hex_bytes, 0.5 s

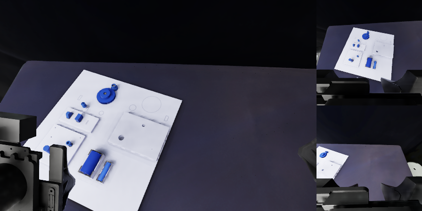R 259 305 94, 2 68 74, 100 0 -3, 73. L -203 363 68, 10 78 61, 99 0 -15, 72. Camera 538, -2 85 53, 100 3 0

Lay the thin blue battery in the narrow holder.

done
